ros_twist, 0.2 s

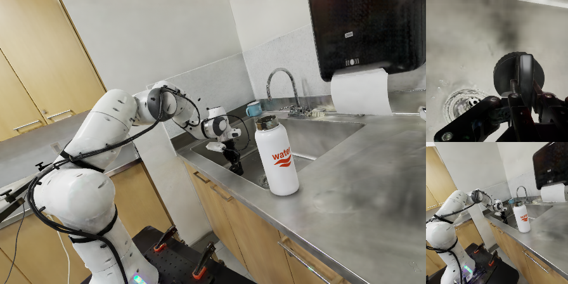R 714 137 139, -1 0 -100, 26 97 0, 17. Camera -63 -576 659, 66 69 -31, 60 -73 -33

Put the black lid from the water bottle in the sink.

twist: {linear: {x: 0.033, y: 0.053, z: -0.103}, angular: {x: 0.00, y: 0.01, z: 0.16}}
gripper: {position: 0.000}
